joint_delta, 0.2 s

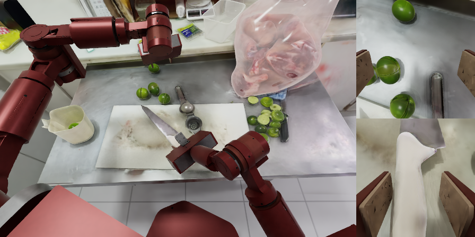R joints 147 -115 -134 -72 22 80 -5, 379 177 51, 30 56 -77, 89 -46 0, 39. L joints -15 67 7 -82 -64 90 -102, 646 375 159, 37 33 -87, 66 -75 0, 71. Base. Head 25 58. Camera 173 34 611, 46 30 -84, 42 -90 -9

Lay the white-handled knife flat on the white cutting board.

R496509480510510478507461 L500500500500500500500501 B500500500 E500500
